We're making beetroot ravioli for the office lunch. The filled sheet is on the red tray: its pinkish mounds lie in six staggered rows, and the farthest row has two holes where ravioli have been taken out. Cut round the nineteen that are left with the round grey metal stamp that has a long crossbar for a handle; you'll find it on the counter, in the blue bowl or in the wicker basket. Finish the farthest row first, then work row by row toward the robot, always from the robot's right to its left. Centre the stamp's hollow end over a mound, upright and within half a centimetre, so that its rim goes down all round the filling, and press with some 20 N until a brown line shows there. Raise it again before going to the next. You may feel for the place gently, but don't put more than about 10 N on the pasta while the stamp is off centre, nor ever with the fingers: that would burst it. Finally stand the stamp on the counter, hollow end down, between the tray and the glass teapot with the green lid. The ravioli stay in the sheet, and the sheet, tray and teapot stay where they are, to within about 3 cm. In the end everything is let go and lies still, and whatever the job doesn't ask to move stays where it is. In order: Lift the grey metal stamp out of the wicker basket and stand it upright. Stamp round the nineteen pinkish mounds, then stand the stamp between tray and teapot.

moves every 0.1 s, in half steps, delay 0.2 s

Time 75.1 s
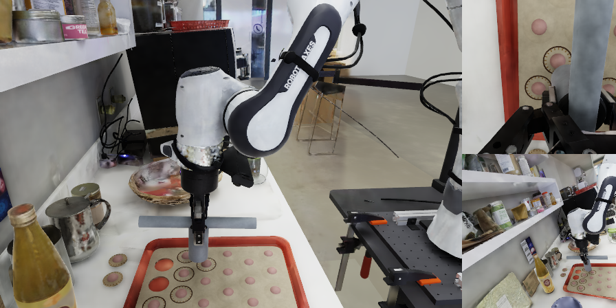C522 R486606387495600499508499400044e580469404

R525516466506492494490
R519526489504496493490
R515534503504500493490
R510536507504500493490
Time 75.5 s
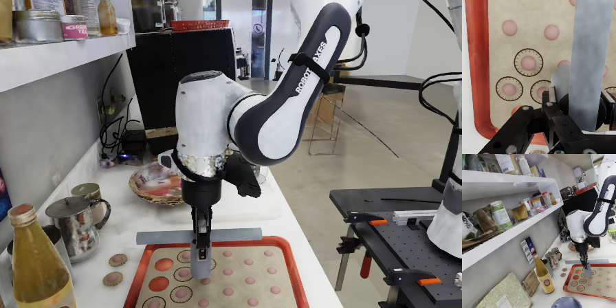C522 R488607379496600498514499401044e580469401

R504528508505500496490
R499520509
R496512509
R496508509
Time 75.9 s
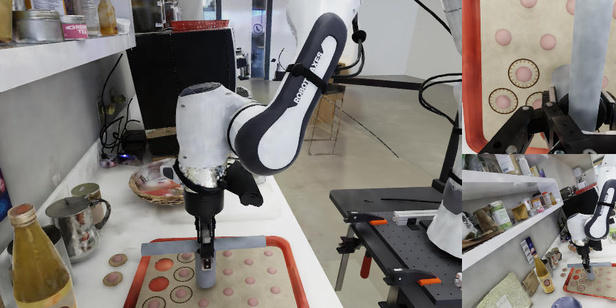C522 R490612378499600498514498401044e578471401

R496504509
R496502509
R496502509
R496500509
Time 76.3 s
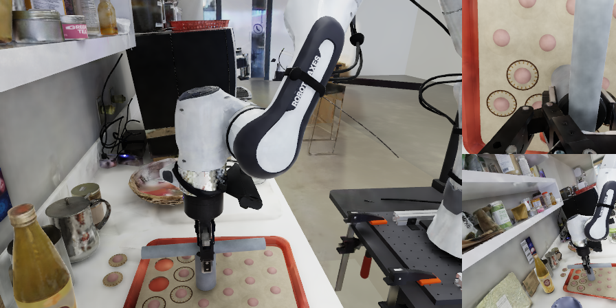C522 R490613378500600497514497401044e577472401

R497502508
R499502504
hold
hold
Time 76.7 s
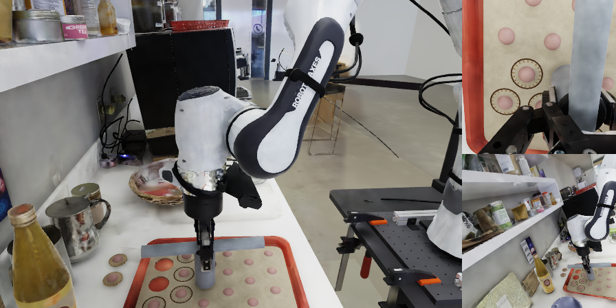C522 R490613380499600499515500401044e577472401

hold
hold
hold
hold
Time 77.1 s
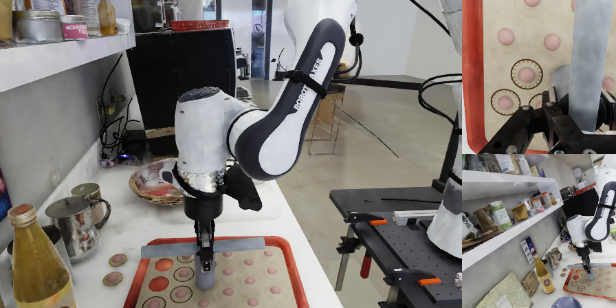C522 R490613379499600500514500401044e576472401

R500506500499500497490
R500514500
R501520498499500494490
R504526498499500494490
R509538497498500492490
R516548494498500489490
R526560493497500486490
R536572493498500484490
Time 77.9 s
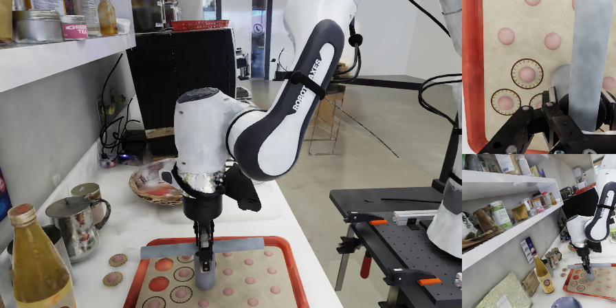C522 R489614379500600500514500401044e576472401

R536570493497500486490
R536570493497500486490
R536570493497500486490
R536570493497500486490
R536570493497500486490
R536570493497500486490
R536570493497500486490
R536570493497500486490
R518524498499500494490
R503480502499500502490
R504456505501500506490
R503430509502498508490
R503430495503496507490
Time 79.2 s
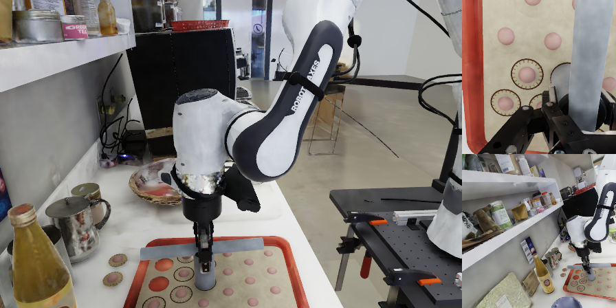C522 R489613379499600500514500401044e577472401

R507442478502494504490
R519466450503488499490
R530486426501484496490
R534500424502484494490
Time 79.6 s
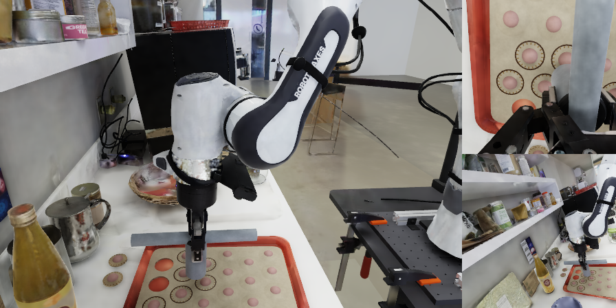C522 R485606377494600501516502401044e579470399

R535506434500488493490
R528520461501492491490
R521530483499496490490
R515536496499498490490
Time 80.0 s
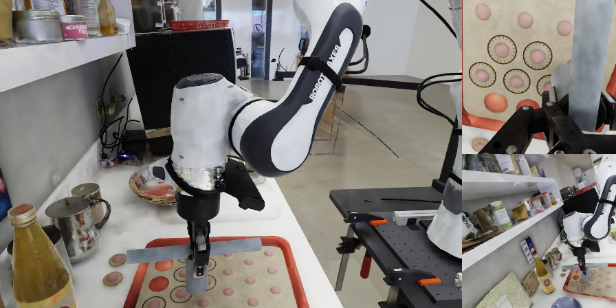C522 R488606366495600500523502403044e579470396

R510536499499500490490
R504528498500500493490
R501518498
R500510500
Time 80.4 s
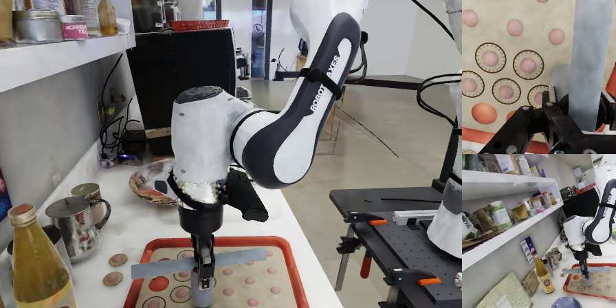C522 R489611365498600500523501403044e577472396

R502506501
hold
hold
hold
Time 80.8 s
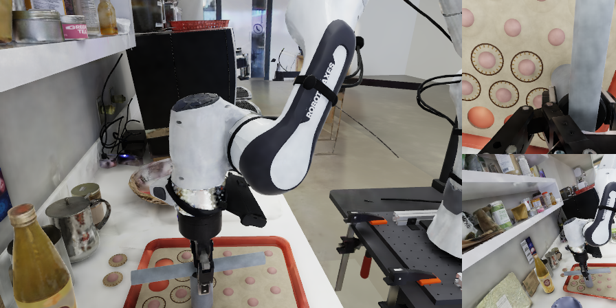C522 R489613365498600500523501403044e575473396

hold
hold
hold
hold
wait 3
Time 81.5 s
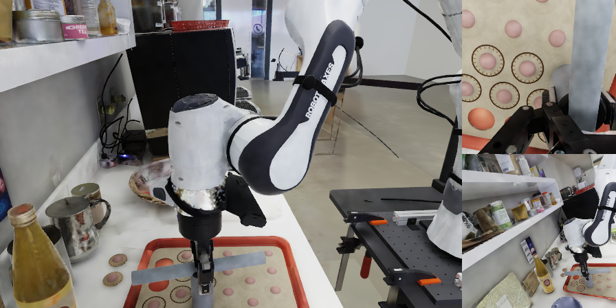C522 R489613365499600501523501403044e575474396

hold
R501506496497500498490
R501514496
R502520497498500496490
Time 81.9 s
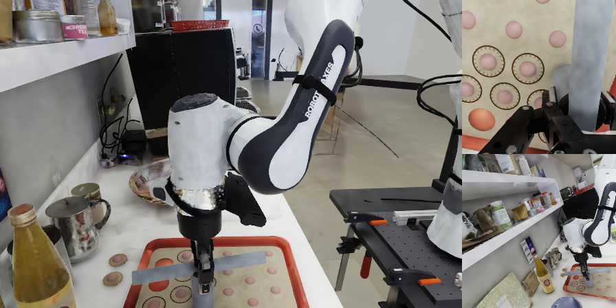C522 R490613365500600501523501403044e575474396

R503526495
R509536497499500494490
R515548496498500492490
R525560495498500489490
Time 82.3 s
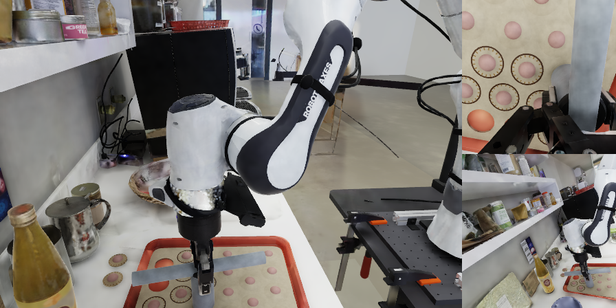C522 R490613365501600500523500403044e575474396

R534572496498500489490
R534570496498500489490
R534568496498500489490
R534568496498500489490
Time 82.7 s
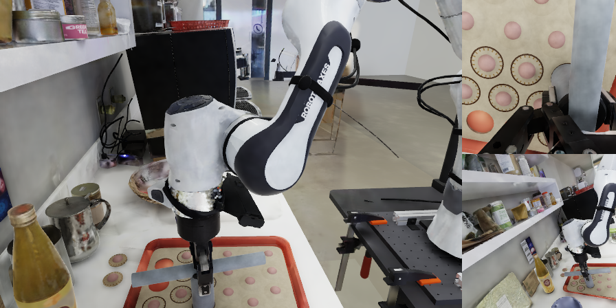C522 R490614365501600501523500403044e575474396

R534568496498500489490
R534568496498500489490
R534568496498500489490
R534568496498500489490
R534568496498500489490
R518524498498500496490
R502480501499498504490
R504456505500498507490
R504430508502498511490
R526426532502500511490
R555432554502504511490
R578454589503510507490
R587472614501516506490
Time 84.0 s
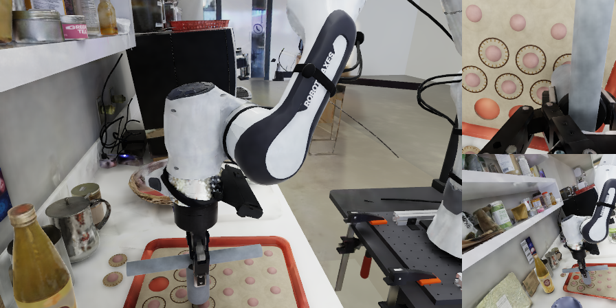C522 R489607367498600502522502403044e578470398

R580482624499522504490
R568486625498524506490
R548486619498524506490
R529484611497524508490
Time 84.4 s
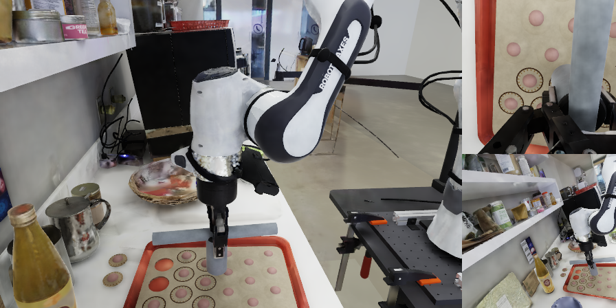C522 R498605385498600504513504401044e585464402

R518484587496520507490
R513486567496514507490
R511492537497506505490
R511498512497502505490
